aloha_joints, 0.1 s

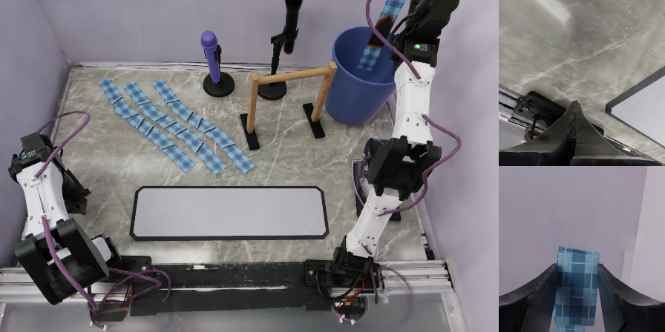R joints -10 114 124 17 0 -1, 580 -420 539, 87 -17 45, -20 -98 0, 44. L joints 32 63 45 -64 -2 -12, 134 388 92, 11 11 -99, 69 -72 0, 0. Camera -217 -6 980, 49 -4 -87, 1 -100 6
[0.554, 1.103, 0.793, -1.113, -0.038, -0.211, 0.00, -0.175, 1.998, 2.159, 0.294, 0.004, -0.009, 0.51]

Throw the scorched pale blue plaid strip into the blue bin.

[0.554, 1.103, 0.793, -1.113, -0.038, -0.211, 0.00, -0.175, 1.998, 2.151, 0.302, 0.004, -0.009, 0.75]
